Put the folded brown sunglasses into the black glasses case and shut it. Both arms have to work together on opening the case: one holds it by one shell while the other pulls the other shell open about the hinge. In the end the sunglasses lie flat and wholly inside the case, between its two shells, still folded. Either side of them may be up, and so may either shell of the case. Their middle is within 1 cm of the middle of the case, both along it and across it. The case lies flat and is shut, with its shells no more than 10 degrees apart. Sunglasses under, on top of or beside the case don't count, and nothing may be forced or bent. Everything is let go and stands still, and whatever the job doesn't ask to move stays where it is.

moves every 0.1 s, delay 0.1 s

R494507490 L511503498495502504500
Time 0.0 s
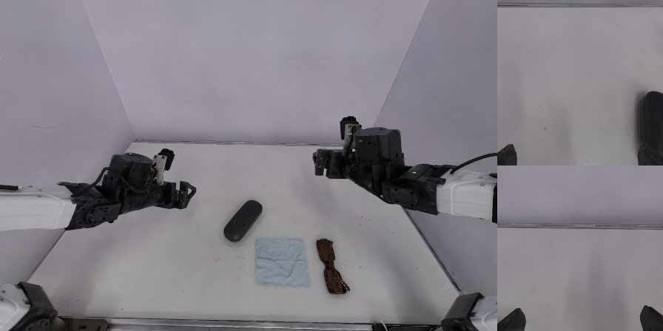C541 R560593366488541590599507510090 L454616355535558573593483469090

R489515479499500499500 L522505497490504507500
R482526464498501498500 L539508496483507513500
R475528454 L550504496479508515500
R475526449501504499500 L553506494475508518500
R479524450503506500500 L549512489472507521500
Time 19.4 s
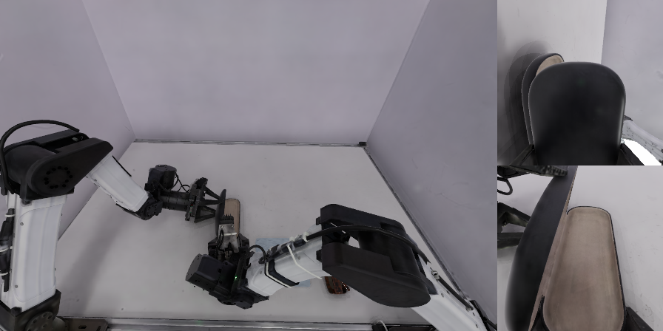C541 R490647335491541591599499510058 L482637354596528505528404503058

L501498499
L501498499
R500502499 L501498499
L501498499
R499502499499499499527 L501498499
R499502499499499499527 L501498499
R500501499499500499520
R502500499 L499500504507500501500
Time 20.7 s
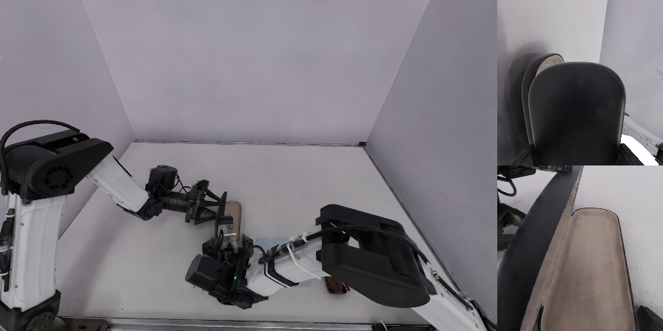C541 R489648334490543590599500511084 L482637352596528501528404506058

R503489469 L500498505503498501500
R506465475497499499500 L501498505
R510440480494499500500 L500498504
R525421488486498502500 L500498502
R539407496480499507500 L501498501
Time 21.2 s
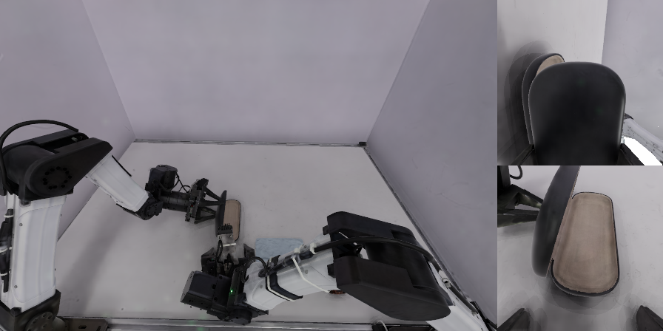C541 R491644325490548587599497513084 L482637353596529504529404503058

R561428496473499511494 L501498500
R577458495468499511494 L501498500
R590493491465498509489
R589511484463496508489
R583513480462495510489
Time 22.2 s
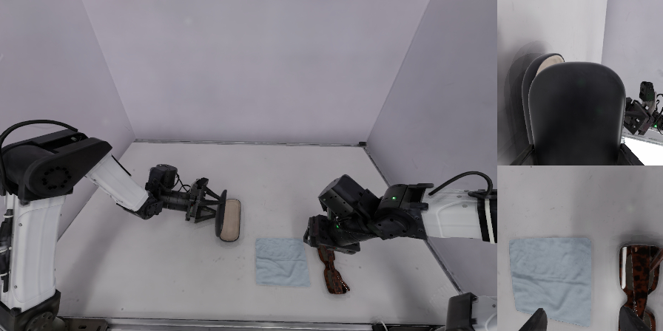C541 R551630322472592526595530495054 L482636353596529504529404503058

R536505474480486508489
R524502476485486507489
R512500480492488505492
R505499486496491504500
R502499490499493502500
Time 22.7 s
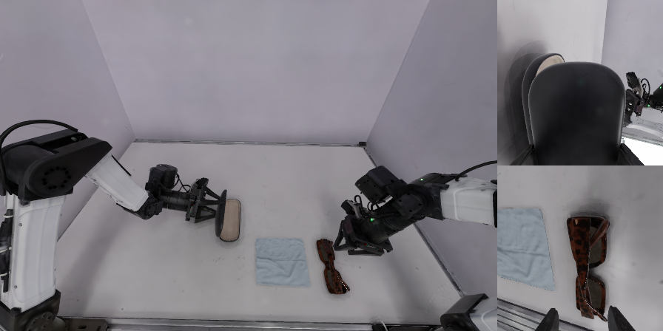C541 R564632317463593502593537494038 L482636353596529504529404503058

R501499493500496501500
R502500495501497500500
R502500496
R502499497
R501498499
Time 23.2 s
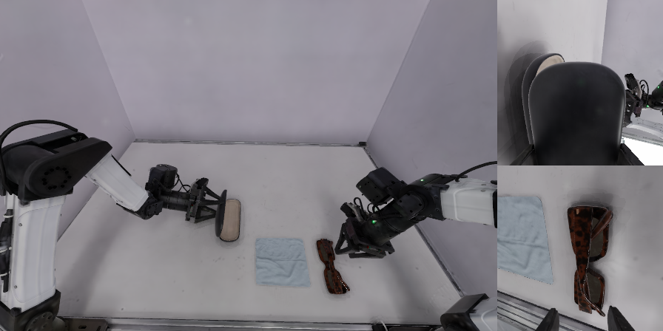C541 R565632315463593499593537497037 L482636353596529504529404503058

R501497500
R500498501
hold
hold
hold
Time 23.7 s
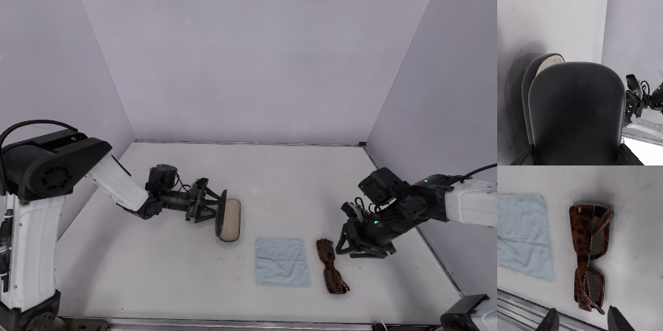C541 R565631315462592500592538498037 L482636353596529504529404503058

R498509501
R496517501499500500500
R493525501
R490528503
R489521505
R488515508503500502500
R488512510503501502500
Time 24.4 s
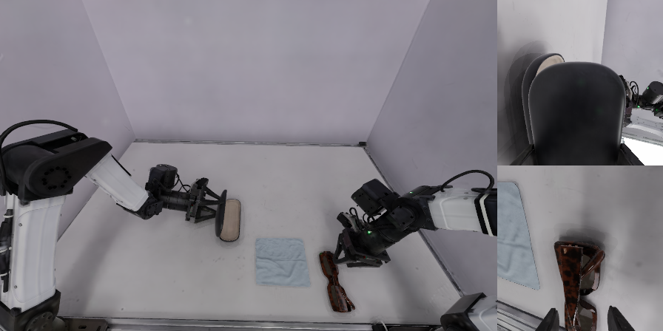C541 R564640312463593496593537498037 L482636353596529504529404503058

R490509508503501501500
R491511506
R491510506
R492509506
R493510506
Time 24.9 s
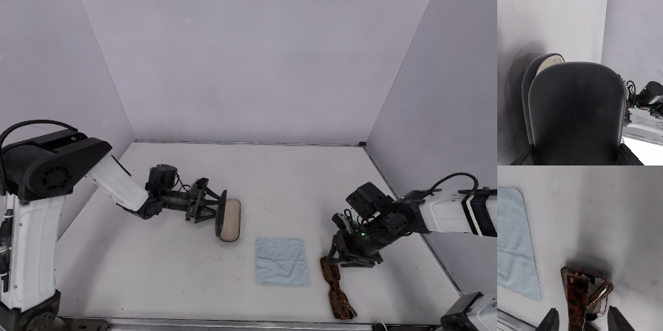C541 R562643314462593498593538500037 L482636353596529504529404503058

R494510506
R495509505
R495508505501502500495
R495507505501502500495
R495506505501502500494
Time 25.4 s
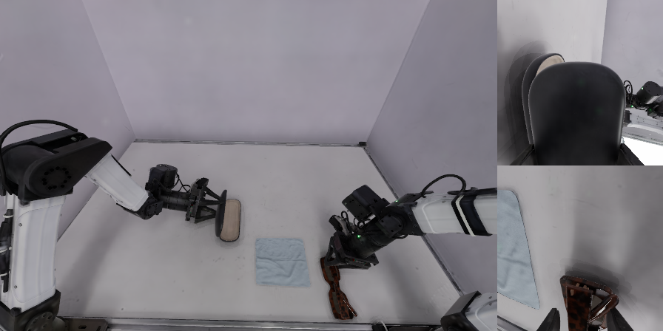C541 R560645314462592498592538499034 L482636353596529504529404503058

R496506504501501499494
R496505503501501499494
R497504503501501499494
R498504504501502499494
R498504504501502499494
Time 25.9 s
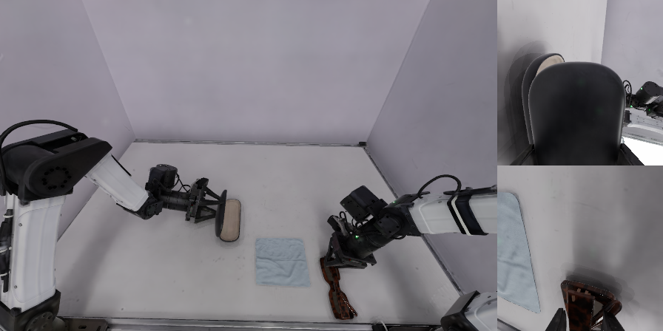C541 R560646314462592498592538500025 L482636353596529504529404503058

R498504503501502499494
R498503503501501500495
R499502502500501500495
R500502502500500500507
R500502502
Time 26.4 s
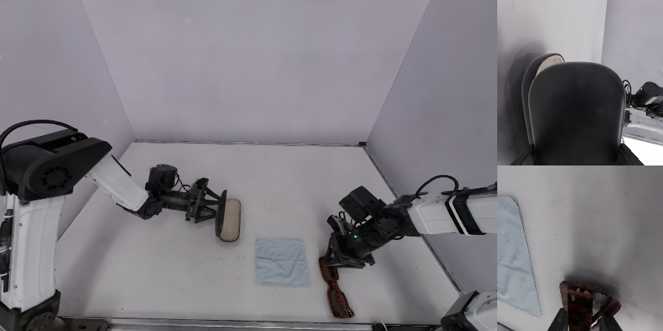C541 R559646315462592499592538498024 L482636353596529504529404503058

hold
hold
hold
hold
R501500501501500500514
R501500501500500500508
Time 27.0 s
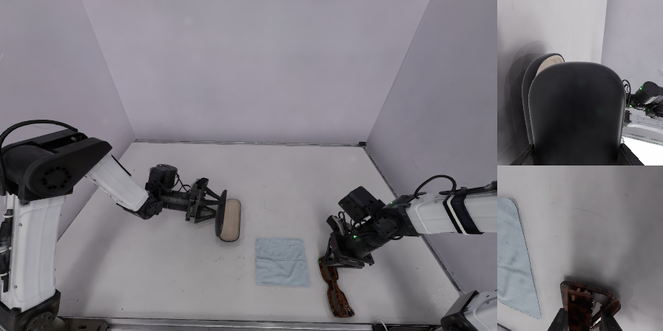C541 R559647315462592499592538498026 L482636353596529504529404503058

R501499500500500500505
R504499499
R505496499
R506492499
R510481497
R514469494
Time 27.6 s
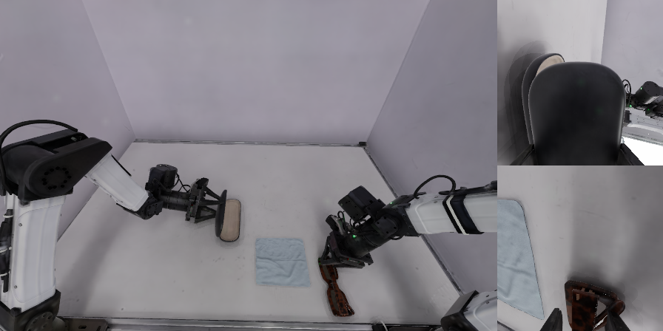C541 R559646315461592499592539498032 L482636353596529504529404503058

R514463483
R510460474501500500500
R506467468500500500504
R505477464
R507488467495502498500
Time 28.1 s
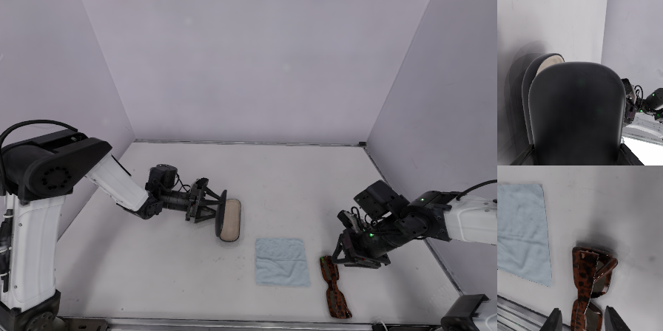C541 R561634309460592504592540500035 L482636353596529504529404503058

R508495471494503497500
R507497480495503498500
R505497487497502499500
R504498491497501499500
R504498493
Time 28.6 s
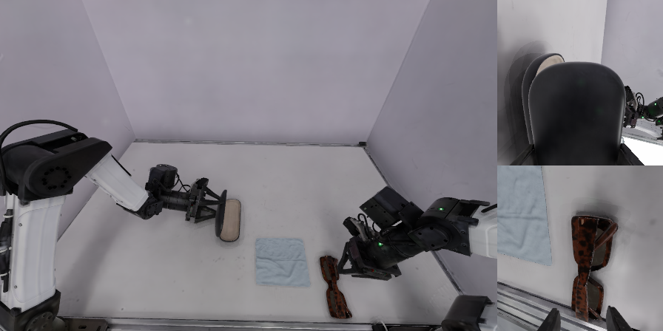C541 R563634304462592502592538498035 L482636353596529504529404503058

R503497494
R503497494
R502497495
R500497497
R499497499
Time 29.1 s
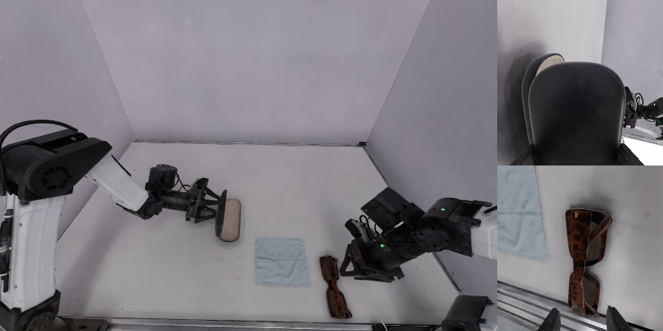C541 R564633302463593500593537497035 L482636353596529504529404503058

R499498500
R498498500
R498498501
R497498501
R497498501
R498498501
R498498501
R498498502
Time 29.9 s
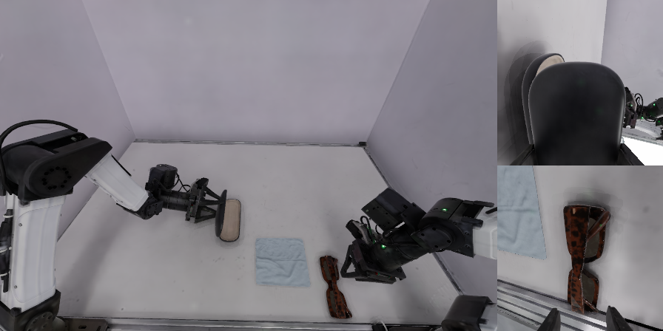C541 R564633302463593499593537496035 L482636353596529504529404503058

R498498502
R498499502
R495505502501502501500
R492511502502503501500
R489519502502503501500
R491526501501504500500
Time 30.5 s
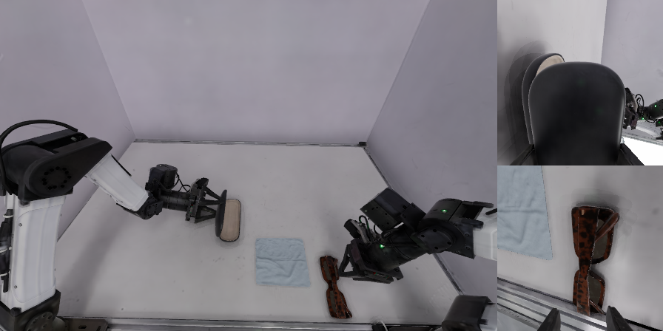C541 R562633302461592501592539497035 L482636353596529504529404503058

R496525501500504498500
R497522503501504498500
R497519504502503499500
R500518503502502498500
R501519502501502497500
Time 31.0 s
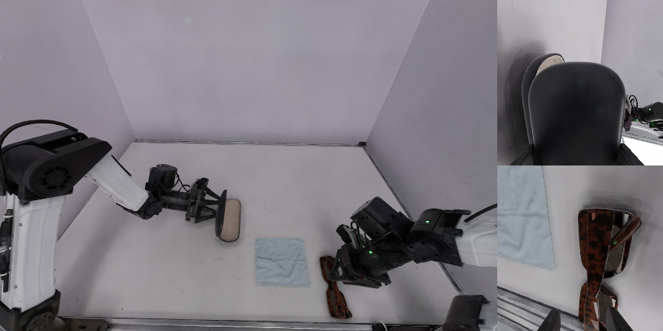C541 R558639302459591501591541495035 L482636353596529504529404503058

R501517502501502497500
R502516502501502497500
R503517501501502497500
R503517501501502497500
R503516500501501497500
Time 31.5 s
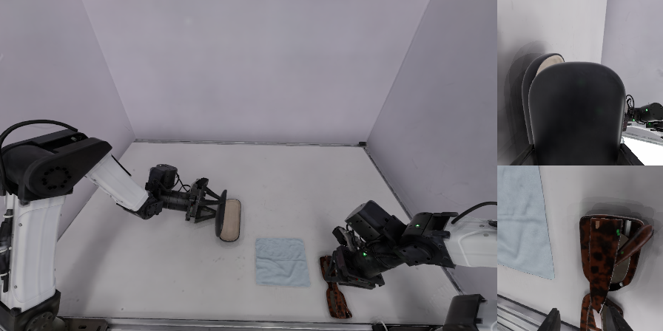C541 R556642303459591502591541494035 L482636353596529504529404503058

R504515500500501497495
R504514500501501497495
R505513500501501497494
R505513499501501497500
R506512499500502497495
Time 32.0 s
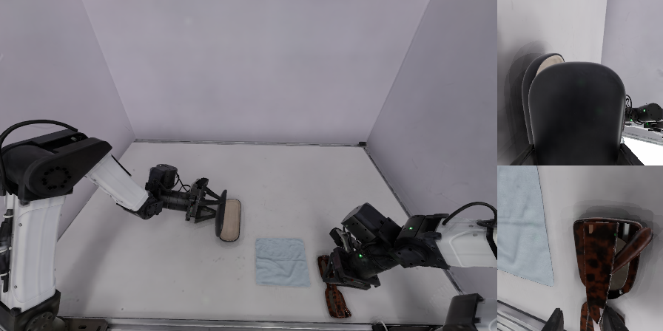C541 R555644303459591502591541495030 L482636353596529504529404503058

R507511499500502497494
R507511499500501497494
R508510498500501496494
R508510498500501496494
R507509498500501497494
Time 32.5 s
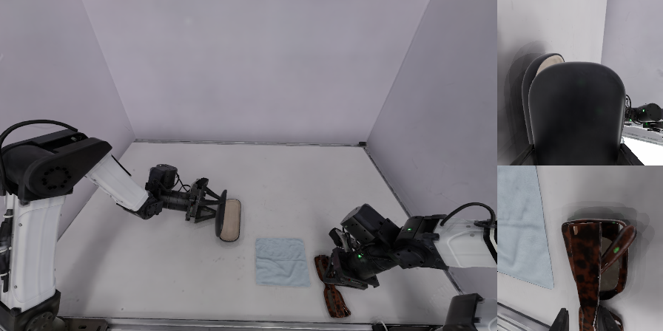C541 R556645303460592502591540494020 L482636353596529504529404503058

R505506499500501498494
R502503500500501499494
R501500501500500499494
R501500500500500499495
R501500500500500499495
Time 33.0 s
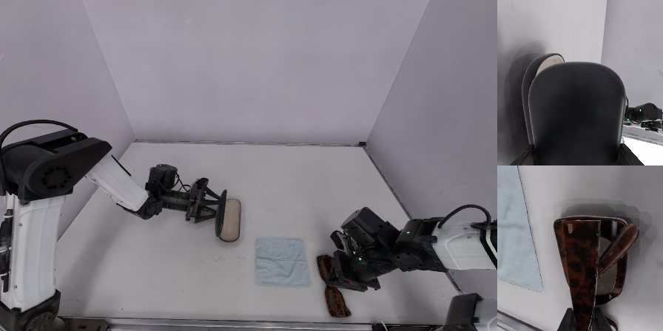C541 R557646302461592502592539494012 L482636353596529504529404503058

R501500500500500499495
R501500500500500499495
R501500500500500500507
hold
hold
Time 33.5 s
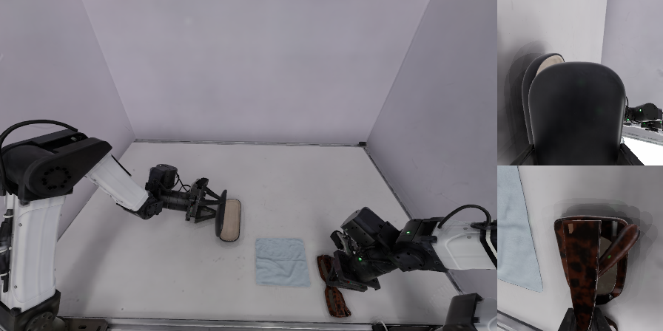C541 R557646303461592502592539494012 L482636353596529504529404503058

hold
R496487503
R492474507
R477461519
R461451532501499503500
R446462542501498505500
R441480545499498505500
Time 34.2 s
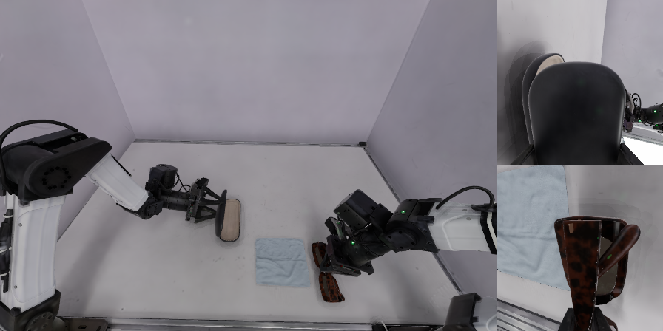C541 R550637310462592504592539494012 L482636353596529504529404503058

R439494544497497506500
R434495547498497508500
R428489551500496511500
R424485553502496513500
R424485552501496513500
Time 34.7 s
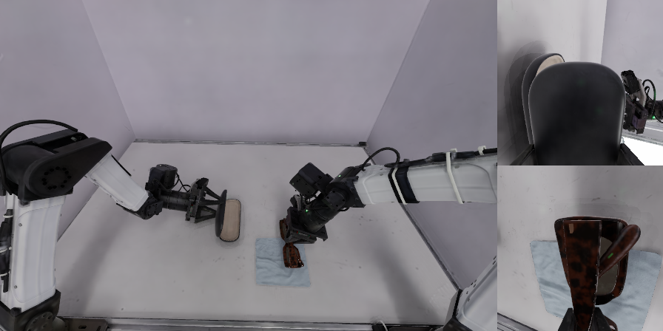C541 R526637331460592501592540495012 L482636353596529504529404503058

R426487549500495512500
R435488541499495511500
R446489532498495509500
R462489518498496507500
R470489511498496506500
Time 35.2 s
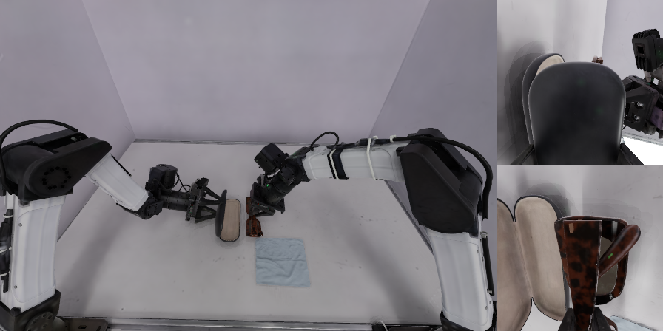C541 R505637349453588502588547497012 L482636353596529504529404503058

R480489503498496505500
R485489499498496505500
R489490496498497505500
R490489496499497505500
R490489497500497505500
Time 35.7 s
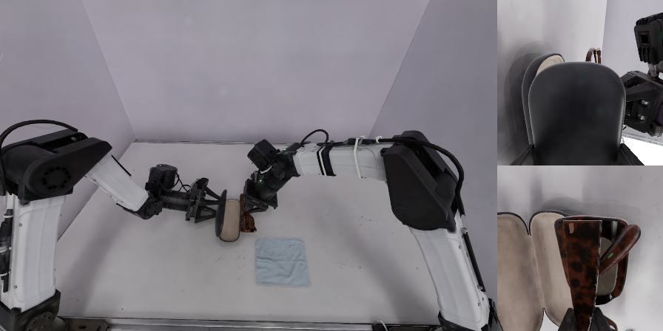C541 R502637351452588501588548497012 L482636353596529504529404503058

R490489497500497505500
R490489498500497505500
R492490500500498504500
R494492501501499503500
R498496501
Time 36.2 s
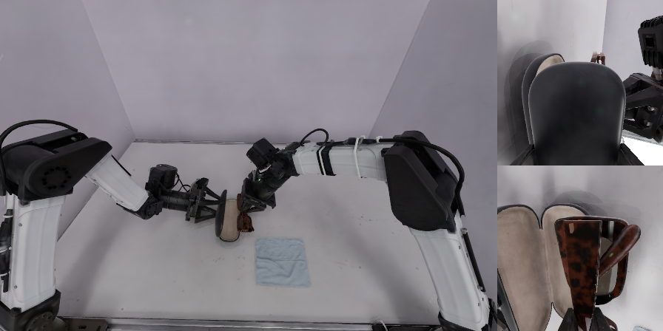C541 R499635350449586499586551498012 L482636353596529504529404503058

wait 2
R490503498
R480507496501502500500
R472512496501503500500
R470519497500505499500
R479523502500506498500
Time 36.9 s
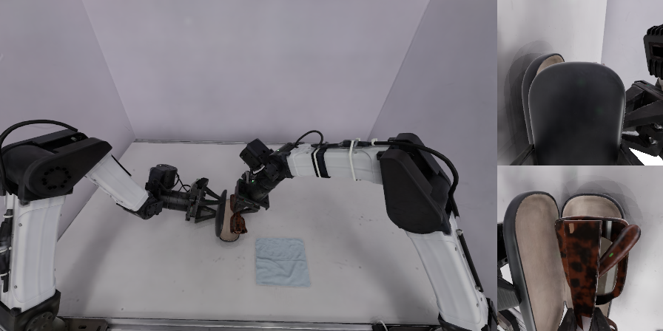C541 R492636347447585498585553501012 L482636353596529504529404503058

R489522507501506498500
R496516510501506499500
R497510512502505500500
R497508510502505500500
R498508509502504499500
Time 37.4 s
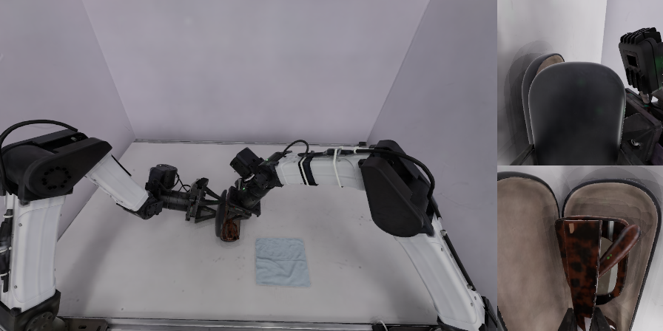C541 R489641347448585498585552499012 L482636353596529504529404503058

R499508509502504499500
R500507508501504499500
R500507508501504499500
R500506507501504499500
R500506507501504499500
R500506507501503499500
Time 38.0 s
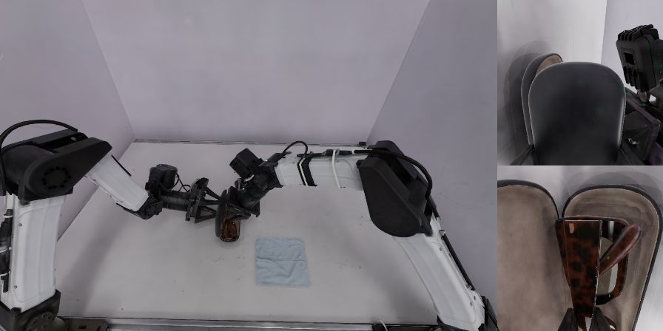C541 R488641347448585499585552498012 L482636353596529504528404503058

R501504506
R501503504
R502501502
hold
R503501502
R505502502
R505502501
R504502500
R504502500500500500515
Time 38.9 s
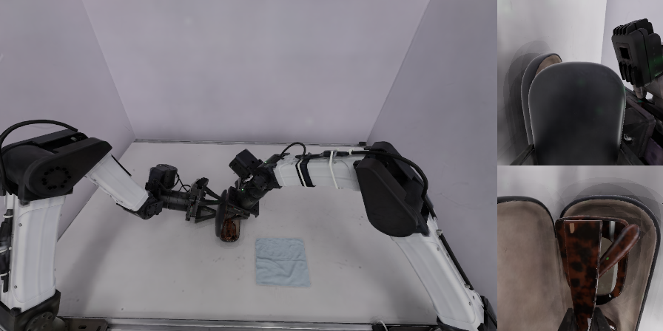C541 R488642348448586500585552497012 L482636353596529504528404503058

R503502500500500499515
R503501499500500499512
R504501498
R504498498
R504495497
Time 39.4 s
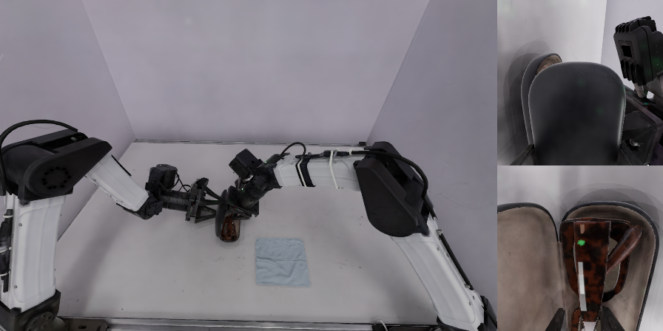C541 R488642349448586501585552497026 L482636353596529504528404503058

R506489497
R508483497
R513474497
R517465497
R520456498
R520449498
R518453496501498502500
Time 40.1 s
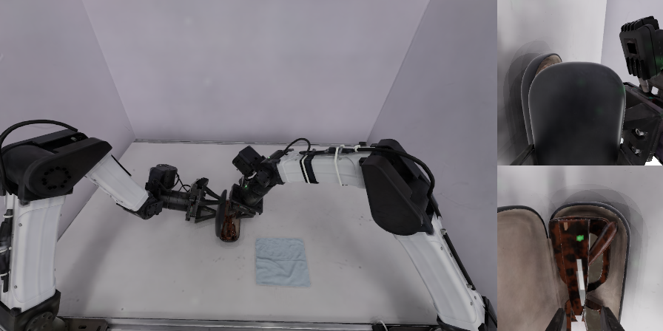C541 R492639350450587501587550494026 L482636353596529504528404503058

R516463493500497501500
R513476490499497500500
R510483489499496500500
R508485489499496500500
R507484490499497501500
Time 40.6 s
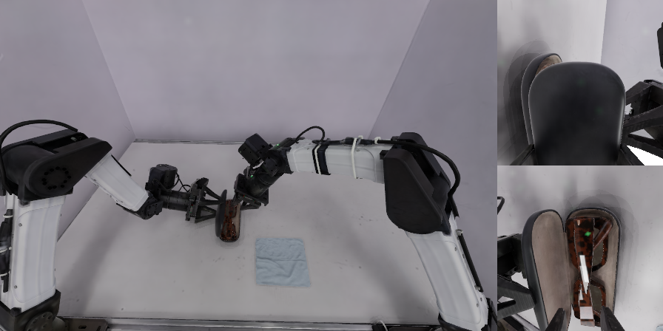C541 R495632351449586503586551495026 L482636353596529504528404503058

R507484490499497501500
R506483491499497501500
R506484491499497501500
R505484492500497501500
R503490494
